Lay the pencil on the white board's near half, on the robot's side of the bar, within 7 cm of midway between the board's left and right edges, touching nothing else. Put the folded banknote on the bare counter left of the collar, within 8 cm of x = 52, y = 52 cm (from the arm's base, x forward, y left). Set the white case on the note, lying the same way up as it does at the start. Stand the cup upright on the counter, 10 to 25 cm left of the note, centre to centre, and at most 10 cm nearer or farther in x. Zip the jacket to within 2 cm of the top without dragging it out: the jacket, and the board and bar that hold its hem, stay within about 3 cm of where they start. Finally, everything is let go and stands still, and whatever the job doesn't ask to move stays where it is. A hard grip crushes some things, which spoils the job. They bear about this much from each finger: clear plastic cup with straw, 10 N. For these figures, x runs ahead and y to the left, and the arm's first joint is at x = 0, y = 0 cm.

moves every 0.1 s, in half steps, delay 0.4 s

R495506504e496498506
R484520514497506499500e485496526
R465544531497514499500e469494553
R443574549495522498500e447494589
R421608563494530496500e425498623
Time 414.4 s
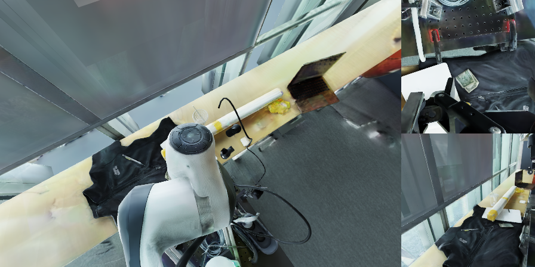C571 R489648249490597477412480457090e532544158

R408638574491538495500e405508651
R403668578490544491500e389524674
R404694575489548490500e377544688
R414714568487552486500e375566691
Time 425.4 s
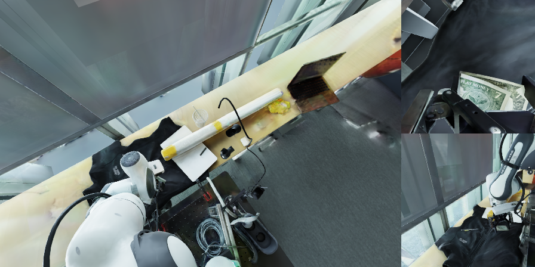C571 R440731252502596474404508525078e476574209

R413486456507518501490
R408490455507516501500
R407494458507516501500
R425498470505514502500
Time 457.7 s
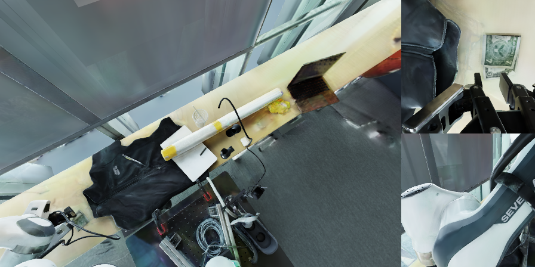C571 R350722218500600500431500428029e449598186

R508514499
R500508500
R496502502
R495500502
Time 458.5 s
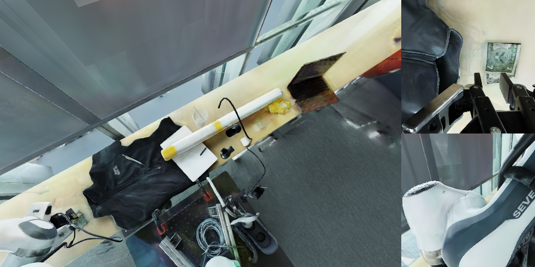C571 R352721217500600500431500427029e450595186

R495500502
R495500502
R496500502
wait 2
R500504500
R500504500
R502506505e499504503
R510510522499496498500e499506507
R521516548499494498500e499508513
R537522578499490498500e503510521
R552528608498486496500e504512529
R568532629499482498500e507514536
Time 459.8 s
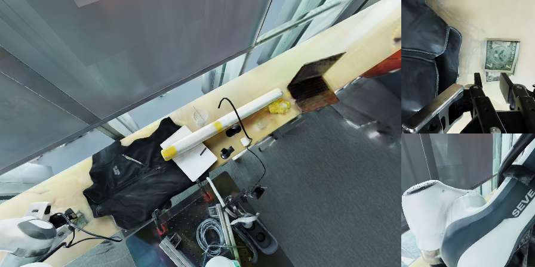C571 R352721217500600500431500428029e450595186

R581534644497480499500e509514540
R592534654497478499500e510514542
R603532658500476500500e512514543
R612530658500474500500e514512542
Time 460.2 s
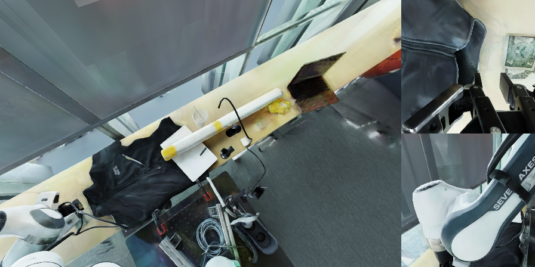C571 R357724228501600499434500425029e451597189

R616526654503474501500e516510541
R620522648503474503500e517508538
R619518640505476502500e516506537
R615514626505478502500e516504532
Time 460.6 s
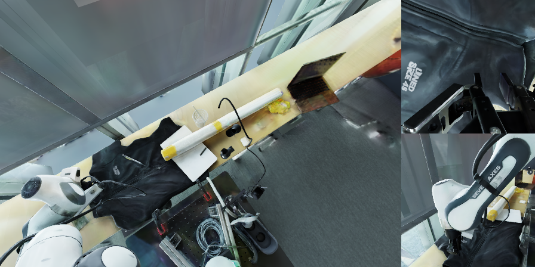C571 R373729256502600496442498418029e453599198

R604510611506480504500e514504527
R591506591506482504500e512502521
R573504571507486501500e508498514
R551502545507488501500e504496505
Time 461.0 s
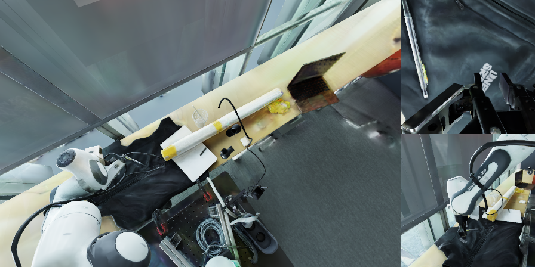C571 R391732278502600497451498413029e456602205

R528500523506492499500e501496497
R513500510504494500500
R508498503504496500500
R508498503
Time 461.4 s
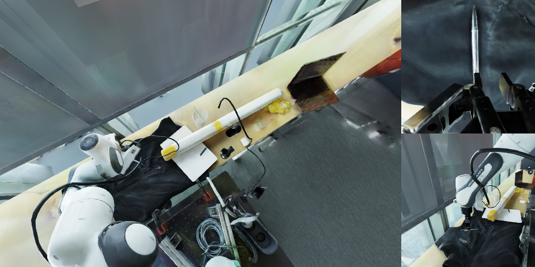C571 R403733290500600497457498410029e458603208

R508498503
R508498503
R507498501
R506498499
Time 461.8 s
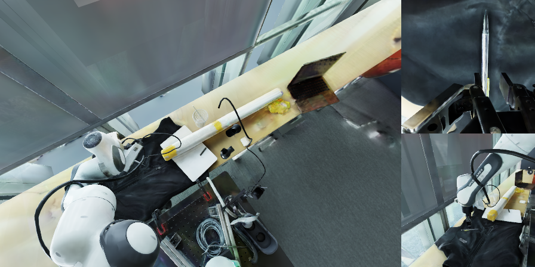C571 R404733291500600498458498409029e458603209

R504496498
R504494498
R502494499
R502494499
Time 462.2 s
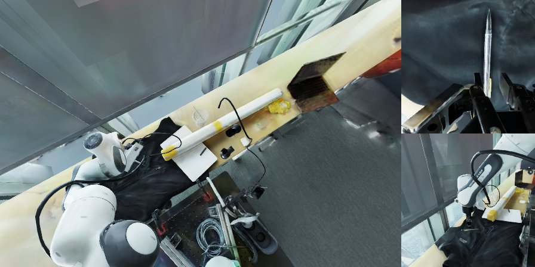C571 R405734292500600499459499409029e458603209

R501494497
R499496498
hold
hold
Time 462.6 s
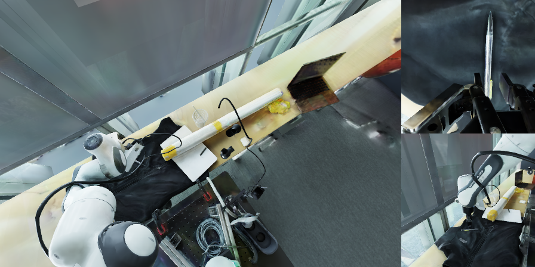C571 R405734292501600500460500409029e458603208

hold
hold
R499506498
R498512496
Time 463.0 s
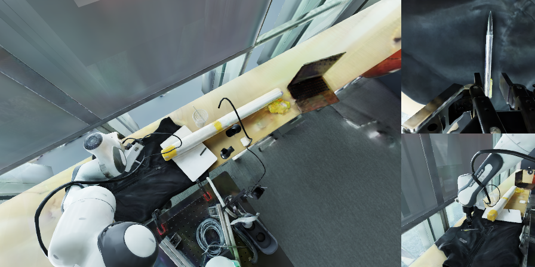C571 R405733292500600500459500409029e458602208

R498518496
R497524497
R497528499500498500500
R497530503
R496532506
R495534509
R494536511
R492536512
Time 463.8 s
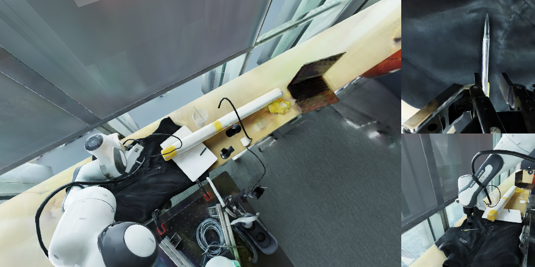C571 R406735290501600499460499408029e458602208

R491532515
R489532516
R488532516
R486534517
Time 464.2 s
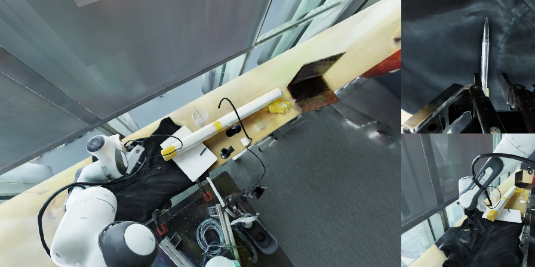C571 R406737290501600499460499408029e457603208

R486536517
R485532520
R485526520
R485522520
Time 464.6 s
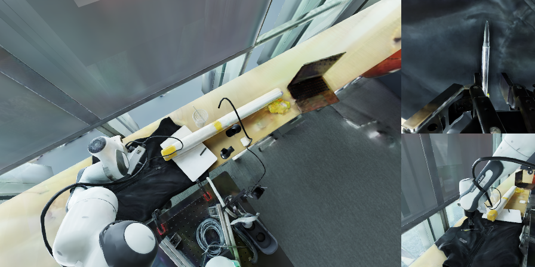C571 R407739289502600499460500408029e457605208

R485518520
R484518518
R484518518502500504471
R486516517502500504471
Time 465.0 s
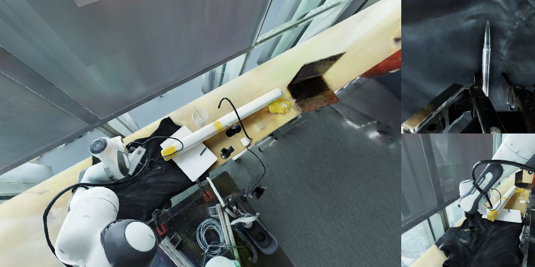C571 R407741289502600499460500408029e457606209

R489512514503500501475
R491504509503498501485
R493500503501498502492
R497500499500500500492
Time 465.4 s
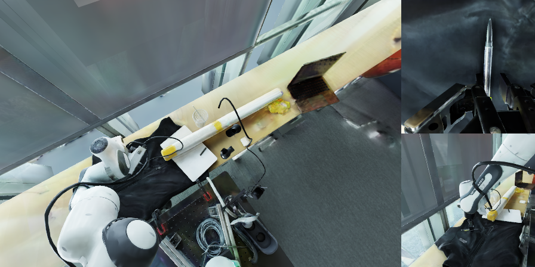C571 R406743290501600499460500408021e457608209

R499498498500500500492
hold
hold
hold
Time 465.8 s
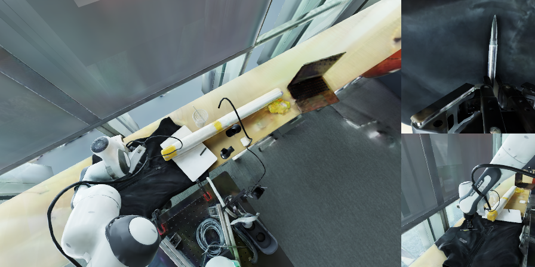C571 R405744292500600500460500408008e457610210

hold
R504494498
R504488498
R504482498
R504476498
R504470498
R503464497
R505462496
R508460494
R512460493
R516460491
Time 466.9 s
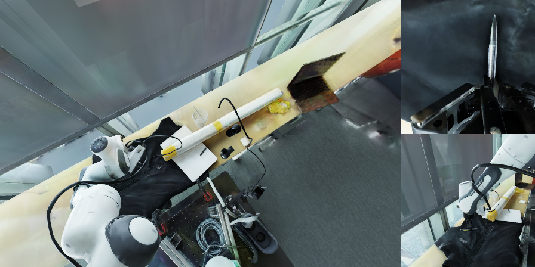C571 R404743292500600500460500408008e457609210

R519466487
R520472485
R521476482498500495492
R521478482498500495492
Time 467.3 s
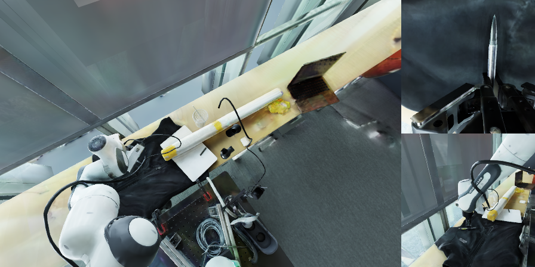C571 R403740293498600501460500408008e457608210

R521480482498500495492
R521480482498500495492
R517480484496500495492
R514484487
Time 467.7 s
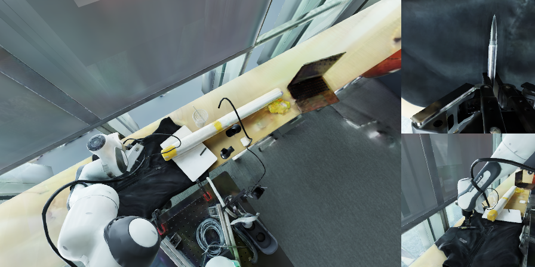C571 R403739294498600501460500408008e457607210

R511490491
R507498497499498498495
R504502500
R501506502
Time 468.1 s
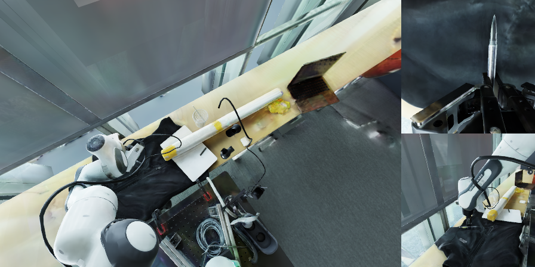C571 R404737292499600501460500408007e457605209

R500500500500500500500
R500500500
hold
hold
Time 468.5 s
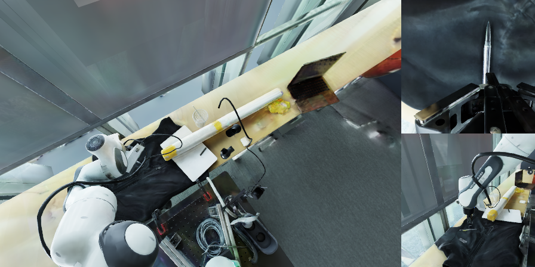C571 R405736291500600500460500408000e458603208

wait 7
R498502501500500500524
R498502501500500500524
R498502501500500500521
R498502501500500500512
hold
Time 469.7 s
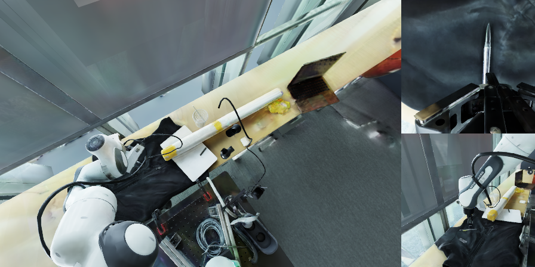C571 R406735291500600500460500408002e458603208

hold
hold
hold
hold
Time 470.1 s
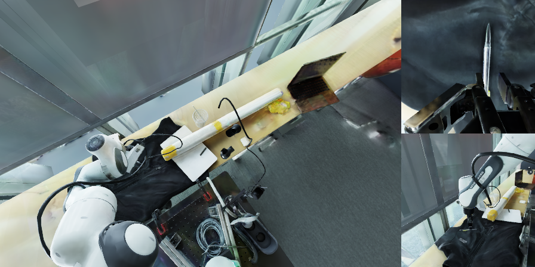C571 R406735291500600500460500408025e458603208

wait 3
R494512507
R490520511502504499500
R490522511
R490528513
R490532513
R492532512
R490526513
R490526513
R490526513
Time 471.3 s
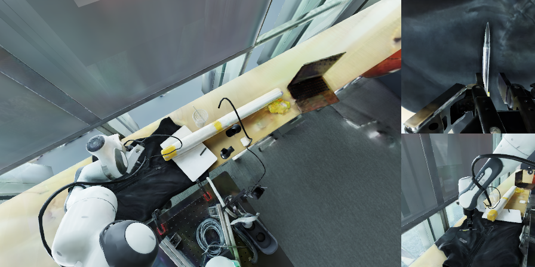C571 R405737291500600499460500408025e457604209

R490528513
R490526513
R489522514
R489516514
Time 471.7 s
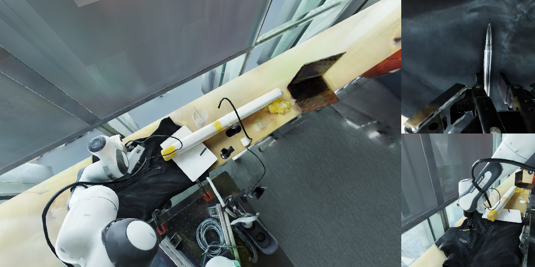C571 R406740291501600499460499408025e457606209

R489512514
R489512514
R489510514
R490510511
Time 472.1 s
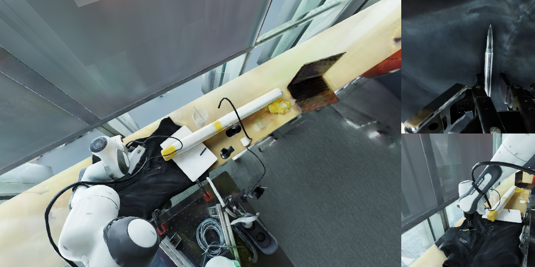C571 R406742291501600499460499408025e457608210

R492510508
R495506504
R497502503
hold
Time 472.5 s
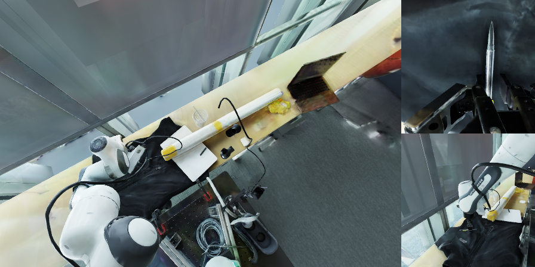C571 R405743292501600499459500409025e457609210

hold
hold
R501498497
R500498496
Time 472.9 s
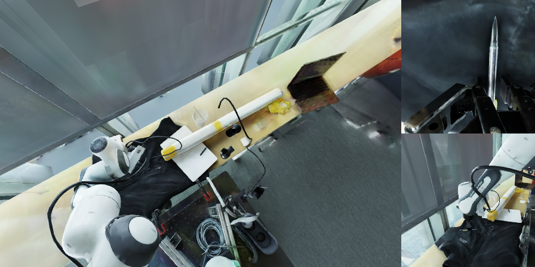C571 R404744292501600500459501409025e457611210

R500498496
R500498496
R500498496
R500498496
R500498496
R501498497
R503498497
R503498497
R503498497
R503498497
R503498497
R503498497500498500476
R503498497500498500476
R503498497500498500479
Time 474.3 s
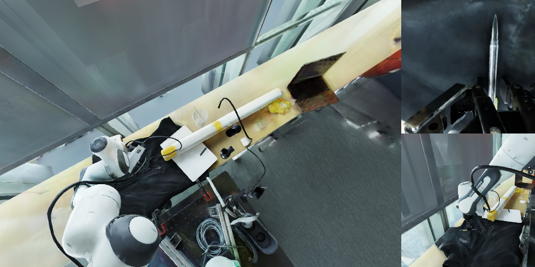C571 R404744293500600500458500409025e457611210

R501498497500498500489
R502496499500498500492
R502496499500498500492
R500498500500500500492
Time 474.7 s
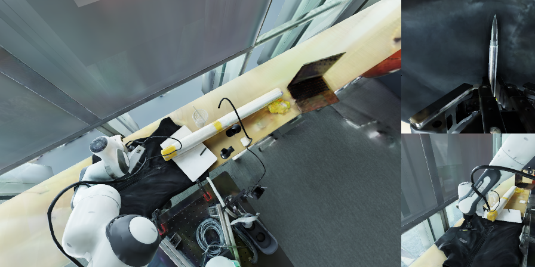C571 R404744292500600500458500409009e457611210

R501498502
hold
hold
hold
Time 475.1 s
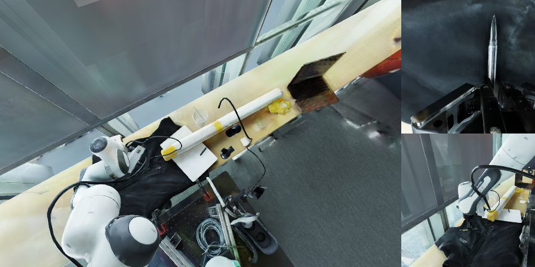C571 R404744292500600500459500409009e457610210

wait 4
R500486500
R502472499
R502458499
R505448498
R507460495
R508474492
R509488490
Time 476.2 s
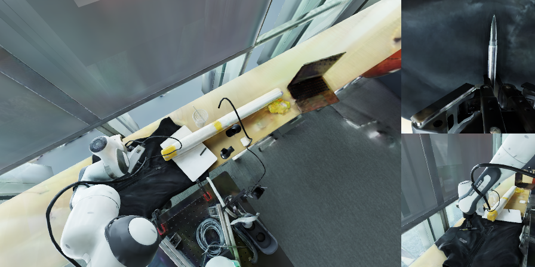C571 R404742292500600501459500409009e457609210

R509496490
R509500491
R508498494
R507498495
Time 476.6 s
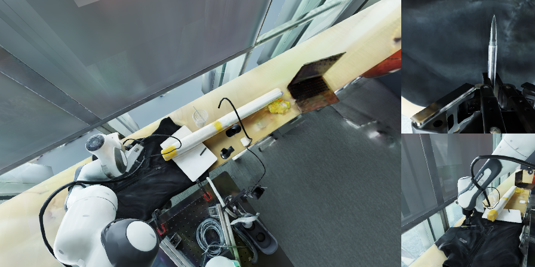C571 R403736293499600501458501409009e457605209

R505496496
R501496497
R502498499
hold
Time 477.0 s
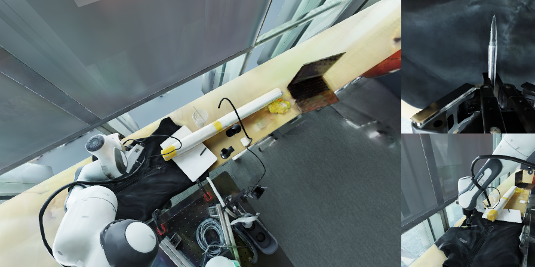C571 R404737292500600501458501409009e457605209

hold
hold
R520474500
R537448499
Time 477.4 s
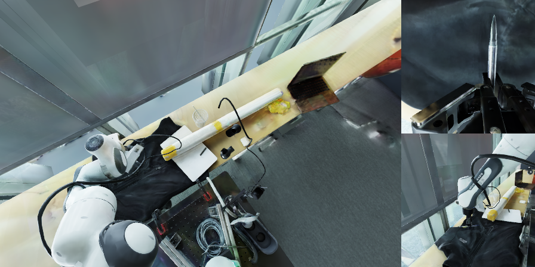C571 R404736292500600500458500409009e457604209

R568416496
R590392491
R600404484499504503492
R602422479499508503492
R582452477501508502492
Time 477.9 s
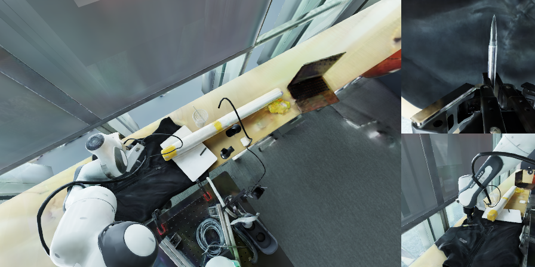C571 R408732293501600501459501409009e459599208

R560474482503522501492
R539488489505536502492
R531496497507548501492
R529500502508556503492
